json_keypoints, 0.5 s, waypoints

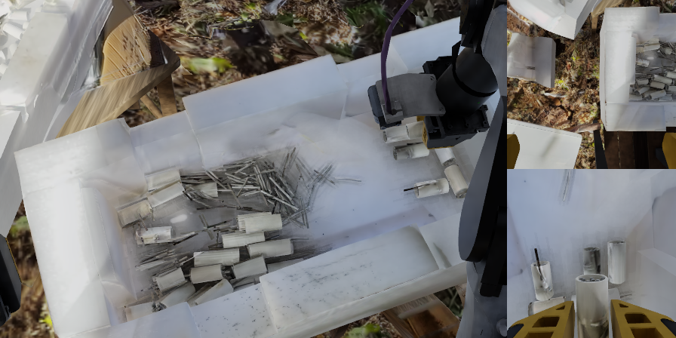R 396 -342 93, 10 17 -98, 98 -16 7, 20. L 279 193 377, 47 -1 -88, 0 -100 2, 93. Camera 67 8 887, 40 -14 -91, -33 -94 0
{"right": {"points": [384.2, -362.7, 210.6, 376.1, -339.1, 91.5, 415.9, -345.7, 94.3]}, "left": {"points": [223.0, 195.2, 483.4, 279.5, 137.0, 378.5, 279.0, 250.0, 376.4]}}

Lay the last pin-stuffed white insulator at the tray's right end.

{"right": {"points": [376.6, -366.4, 174.7, 357.3, -340.7, 57.7, 391.6, -345.8, 56.1]}, "left": {"points": [222.9, 195.1, 483.6, 279.5, 136.9, 378.8, 279.0, 249.9, 376.7]}}
